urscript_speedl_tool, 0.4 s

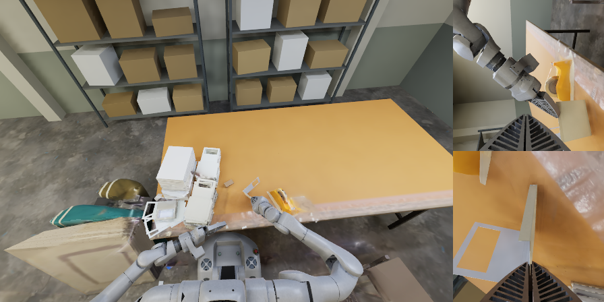R 138 1185 583, -25 70 67, -60 43 -67, 1. L -47 1054 375, 87 14 47, -14 99 -3, 0. Camera 1333, -2 77 64, 100 3 0

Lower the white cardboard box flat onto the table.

speedl(in_tool([0.009, 0.135, 0.011, -0.19, 0.01, 0.17]), a=5) # right
rq_move(255) # right
speedl(in_tool([0.000, 0.000, 0.000, 0.00, 0.00, 0.00]), a=5) # left
rq_move(255) # left
